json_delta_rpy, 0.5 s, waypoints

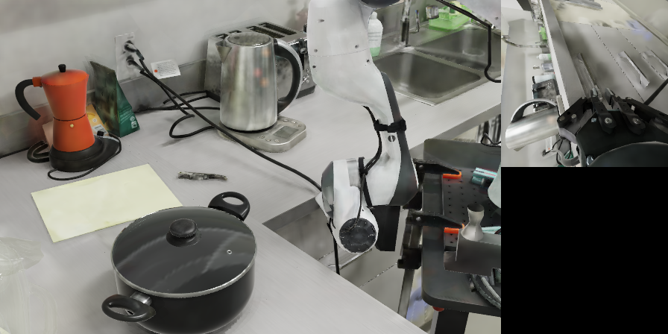R 351 -143 -71, 13 -90 -42, 1 43 -90, 24. Camera 276 1111 751, 21 -84 -50, -97 -24 0

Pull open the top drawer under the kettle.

{"arm": {"position": {"x": 8.0, "y": -5.3, "z": -2.4}, "rotation": {"roll": -1.0, "pitch": 0.3, "yaw": 1.6}, "grip": 0.27}}
